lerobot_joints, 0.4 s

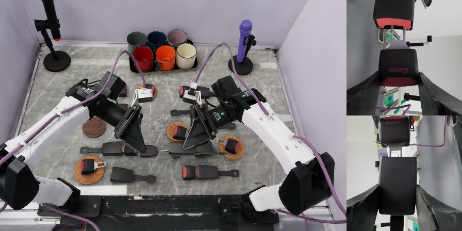R joints 26 81 69 -65 -83 1, 125 -59 295, -42 90 -13, 25 -2 -97, 49. L joints -31 79 68 -63 81 -5, 108 55 298, -46 -88 -15, -26 -2 97, 51. Camera -165 12 963, 49 -4 -87, 2 -100 6
{"right_j1.pos": 26.2, "right_j2.pos": 81.4, "right_j3.pos": 68.7, "right_j4.pos": -64.5, "right_j5.pos": -83.2, "right_j6.pos": 1.4, "right_grip.pos": 55, "left_j1.pos": -30.9, "left_j2.pos": 79.3, "left_j3.pos": 68.4, "left_j4.pos": -63.2, "left_j5.pos": 81.3, "left_j6.pos": -4.6, "left_grip.pos": 57}

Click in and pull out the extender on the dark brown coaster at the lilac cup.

{"right_j1.pos": 25.4, "right_j2.pos": 80.2, "right_j3.pos": 68.5, "right_j4.pos": -67.6, "right_j5.pos": -82.3, "right_j6.pos": 1.5, "right_grip.pos": 5, "left_j1.pos": -29.7, "left_j2.pos": 78.6, "left_j3.pos": 67.2, "left_j4.pos": -68.2, "left_j5.pos": 82.8, "left_j6.pos": -3.6, "left_grip.pos": 9}
